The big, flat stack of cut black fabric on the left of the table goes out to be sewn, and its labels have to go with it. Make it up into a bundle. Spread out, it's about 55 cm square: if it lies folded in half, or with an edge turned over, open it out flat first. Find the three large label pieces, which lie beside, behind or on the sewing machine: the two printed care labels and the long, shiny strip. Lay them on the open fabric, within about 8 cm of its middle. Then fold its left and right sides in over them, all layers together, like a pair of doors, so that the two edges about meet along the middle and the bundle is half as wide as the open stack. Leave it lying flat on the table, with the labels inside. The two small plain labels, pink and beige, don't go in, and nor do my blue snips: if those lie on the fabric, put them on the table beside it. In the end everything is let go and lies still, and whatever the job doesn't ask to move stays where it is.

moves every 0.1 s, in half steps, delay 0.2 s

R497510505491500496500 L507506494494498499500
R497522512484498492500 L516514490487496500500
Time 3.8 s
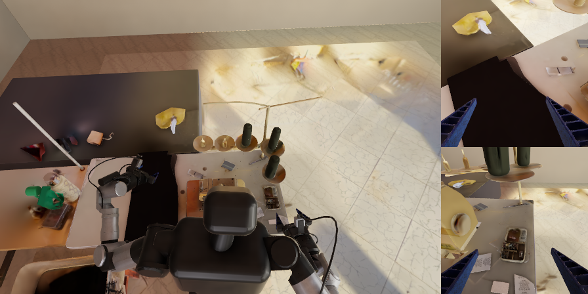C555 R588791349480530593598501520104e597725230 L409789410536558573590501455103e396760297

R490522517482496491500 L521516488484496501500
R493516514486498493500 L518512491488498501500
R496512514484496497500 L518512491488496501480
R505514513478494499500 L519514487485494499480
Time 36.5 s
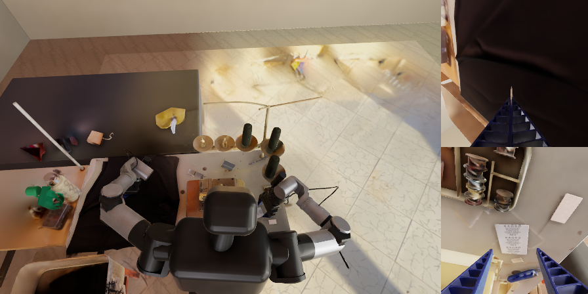C555 R561826360480598496533503406063e617747311 L366818378446582482578557524002e397727338

R500510504500500491500e491502518
R500504504e497500507
hold
hold
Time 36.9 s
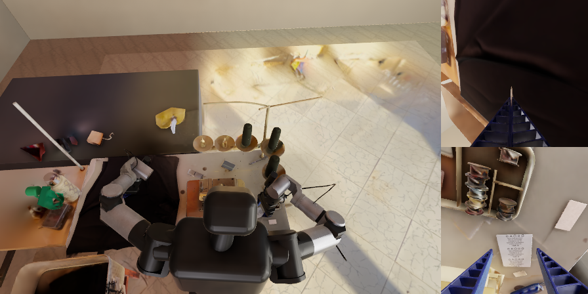C555 R562828361487599496532500405063e615748316 L366818378446582482578557524002e397727338

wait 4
R502504501 L500506500
R503508499 L500512500
R503510499 L501514498
R503512499 L497514496
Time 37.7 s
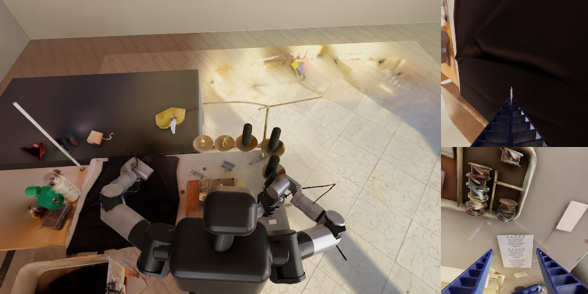C555 R562829361487599497532501405063e615748316 L367819378446582483579557525002e398727338

R503510499 L497512496
R503510499497498501500 L495512496
R501506498 L495508497
R499502497 L495508496
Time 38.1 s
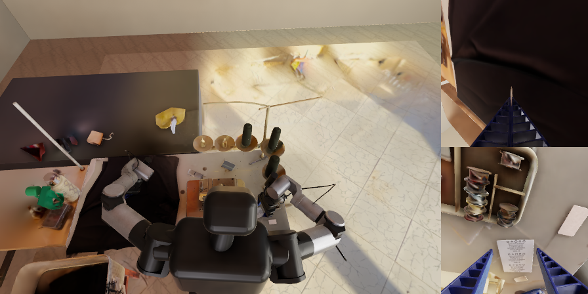C555 R563831361487599496533500406063e615748315 L367821378446582483579557525002e398729339

R496502498 L497508496
R497504496 L497510496
R498504499 L496510498
L497512496
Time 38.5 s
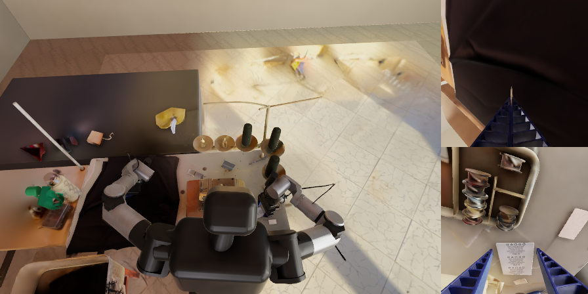C555 R563831361487599495533500406063e615749316 L367822378446582483579557525002e399730339

R499504497 L497512496
R498504499 L495510496
R499504497 L495508497
R499504497500500500460 L497506496499500502535
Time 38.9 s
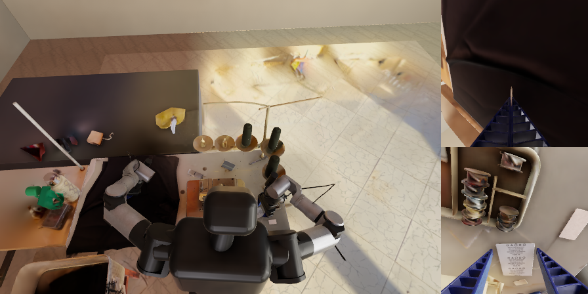C555 R563832361487599495533500406063e615749316 L367824378446582483579557525002e400731340

R499504497500500500460 L497504496499500502535
R499504497500500500460 L497502496500500500525
R499502497500500500460 L497500496500500500505
R499502497500500500460 L497500496
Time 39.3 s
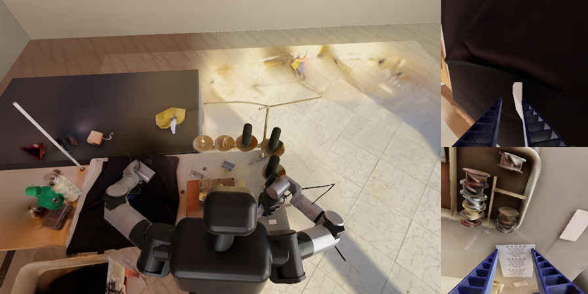C555 R563832361487599495533500406048e614749316 L367825378446582483579557525035e400731340

R499502497500500500460
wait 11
R497500496499502502490e501500498
R495496491497506505490e504500491
R490486484494514513490e509496485
R488476479490520517490e516492476
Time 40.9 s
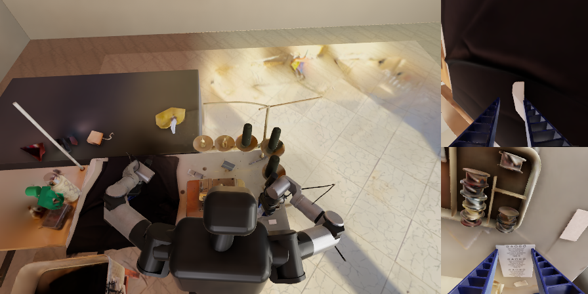C555 R562832361486599495531500405048e615749314 L366825378446582483579557525035e400731339

R487464481488526521490e520488472
R483454479488530525490e522484466
R483442481487534527490e525478461
R483430485486536531490e526474459
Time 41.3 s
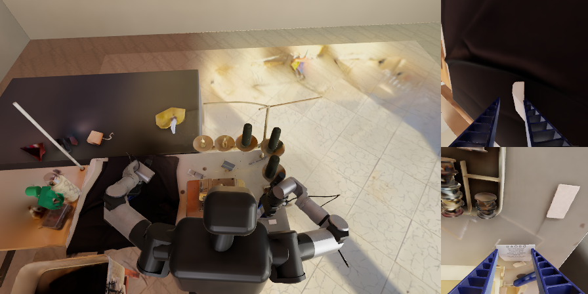C555 R559825356469595491514496401048e618747309 L366825378446582483579557525035e400731339

R483418490485538533490e525470456
R485408495483540532490e523466456
R483400499485538533490e523462456
R486392502485536533490e522458457
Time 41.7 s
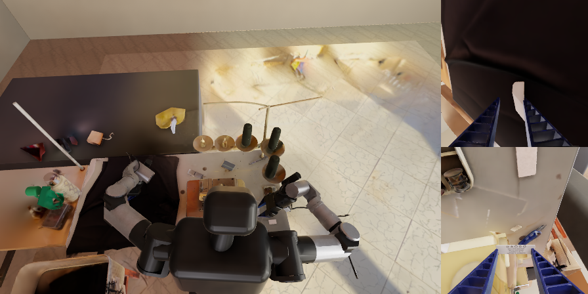C555 R555809354446584492489484402048e623741300 L366825378446582483579557525035e400731339

R487388505483534532490e519454460
R487384509483532532490e517452464
R487384509484530530490e514450467
R487386509484528530490e510450469
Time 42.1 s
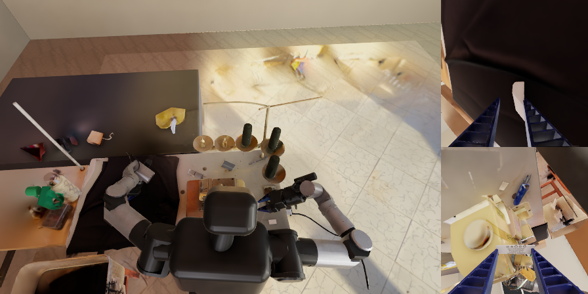C555 R551786355426567499470467411048e627732293 L366825378446582483579557525035e400731339

R485390508485524528490e507452475
R485398508484520525490e506454483
R484406506485516522490e503456488
R484418506486512520490e502462492
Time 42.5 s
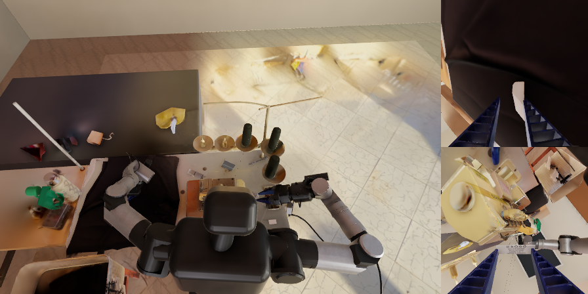C555 R548763357414551507464449422048e629723288 L366825378446582483579557525035e400731339

R483430503487510518490e502468496
R488444503489508515490e501474498
R488460501491504509490e500480500
R493476501496502505490e499488502
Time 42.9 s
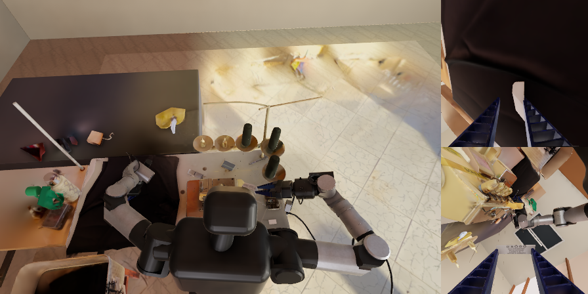C555 R545748359409540510465437430048e630716286 L366825378446582483579557525035e400731339

R496490498e500496500
R497496496
R497498496
hold
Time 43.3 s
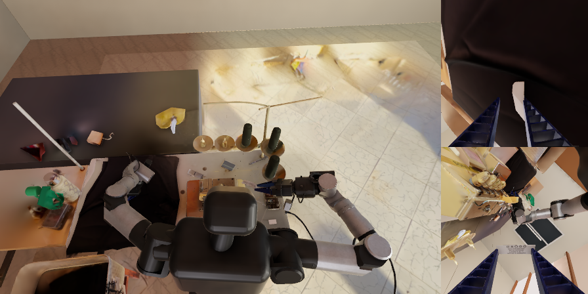C555 R545746359408539510465436432048e630714286 L366825378446582483579557525035e400731339

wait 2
L510502507501500498500e501500503
L539502525507500490500e504494506
L583500550515500478500e507484512
L625494572520502467500e509476518
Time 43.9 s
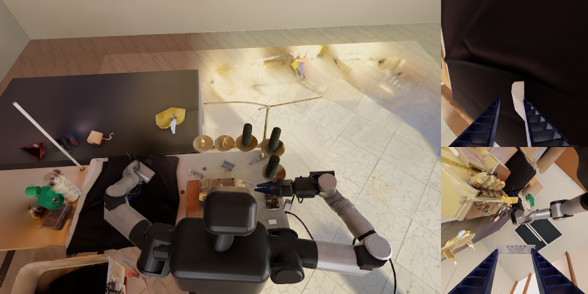C555 R544746359408539510465436432048e630714286 L369826379448584484580554526035e400730340

L660480587523502460500e514470522
L696462595527502453500e518464524
L727440591527502447500e519458525
L748414579524502440500e521452525
